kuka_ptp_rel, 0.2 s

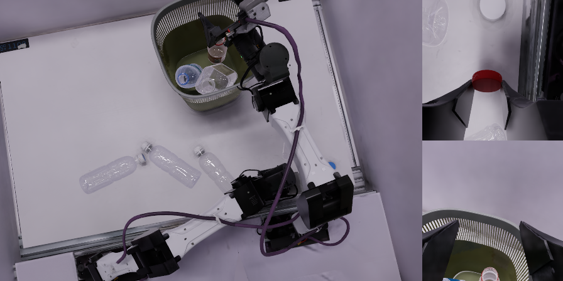R joints 10 108 90 27 -13 2, 581 -164 362, 91 39 15, 39 -92 0, 84. L joints -72 138 120 -37 14 12, 142 -258 65, -6 -60 -80, -100 1 7, 38. Camera 226 -78 1030, 9 -1 -100, -20 -98 0

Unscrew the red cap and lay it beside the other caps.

R: PTP_REL {A1 -0.10, A2 0.04, A3 0.10, A4 -0.27, A5 -0.24, A6 0.18}
R: GRIP(84.9)
L: PTP_REL {A1 -0.50, A2 7.09, A3 8.97, A4 -1.83, A5 -0.20, A6 -0.48}
L: GRIP(24.5)
